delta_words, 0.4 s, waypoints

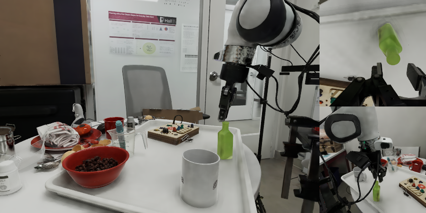R 203 134 592, -15 99 8, -46 0 -89, 38. Camera 276, 0 17 99, 100 0 0

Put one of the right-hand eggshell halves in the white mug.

R left 157 up 25 away 31 ccw 6 tipright 1 close 1
